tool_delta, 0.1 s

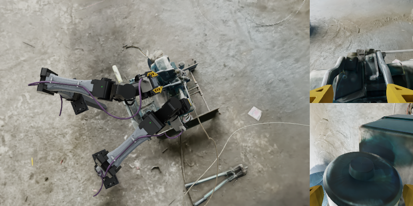R 120 992 96, 57 76 31, -69 65 -31, 75. L 11 889 196, 87 32 38, 36 11 -93, 47. Camera 1962, 0 99 12, 100 0 0

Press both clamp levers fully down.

R500498499498497501513 L462501499502507504499
